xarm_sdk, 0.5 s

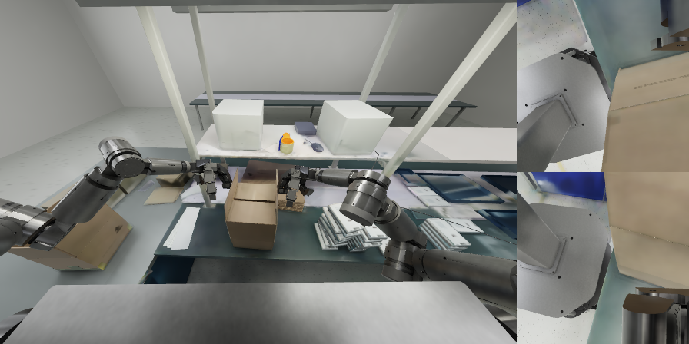R 421 -128 410, -51 42 -75, -76 18 62, 122, tips -60 -29 152, -101 -166 147, -78 -189 142, -5 -90 65. L 451 172 414, -64 -31 -70, 75 -4 -67, 124, tips -62 49 146, -92 187 127, -70 214 122, -11 105 32. Base. Camera 56 1 860, 76 0 -65, -1 -100 0
right.set_servo_cartesian([421.5, -128.1, 410.1, 140.6, 13.2, -114.1])
right.set_gripper_position(833)
right.move_thumb(-59.9, -29.5, 151.6)
right.move_index(-100.6, -166.5, 146.5)
right.move_middle(-78.1, -189.5, 142.3)
right.move_ring(-5.5, -90.3, 64.8)
left.set_servo_cartesian([451.4, 172.0, 414.1, -136.5, 14.7, 100.8])
left.set_gripper_position(815)
left.move_thumb(-61.6, 48.9, 146.2)
left.move_index(-91.9, 187.2, 127.3)
left.move_middle(-70.5, 213.9, 121.7)
left.move_ring(-11.2, 104.9, 31.9)
base.move(0.0, 0.0, 0.0)

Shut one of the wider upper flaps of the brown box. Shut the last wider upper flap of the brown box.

right.set_servo_cartesian([428.5, -107.4, 403.0, 141.0, 12.5, -110.8])
right.set_gripper_position(850)
right.move_thumb(-59.9, -30.1, 151.5)
right.move_index(-100.2, -165.9, 146.6)
right.move_middle(-77.7, -188.9, 142.4)
right.move_ring(-5.5, -90.2, 64.8)
left.set_servo_cartesian([452.9, 149.2, 407.1, -137.4, 14.1, 97.1])
left.set_gripper_position(817)
left.move_thumb(-62.2, 49.7, 146.2)
left.move_ring(-11.1, 104.9, 32.3)
